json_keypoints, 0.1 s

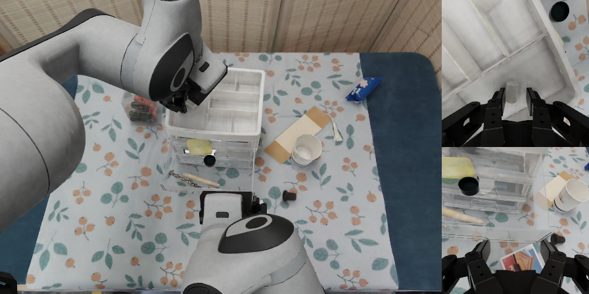R 393 -50 139, 60 -18 -78, -8 -98 16, 67. L 614 64 209, 3 3 -100, -79 61 -1, 29. Camera 223 -18 858, 39 1 -92, -1 -100 -1
{"right": {"points": [321.0, -28.4, 232.2, 396.6, -6.7, 131.7, 389.8, -92.3, 145.8]}, "left": {"points": [610.4, 60.2, 328.5, 594.8, 79.1, 208.5, 633.7, 48.9, 208.8]}}

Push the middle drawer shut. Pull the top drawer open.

{"right": {"points": [306.4, -26.7, 233.4, 381.3, -12.2, 133.8, 375.4, -84.1, 145.7]}, "left": {"points": [608.0, 56.6, 301.7, 588.6, 72.7, 181.8, 626.9, 41.7, 181.5]}}
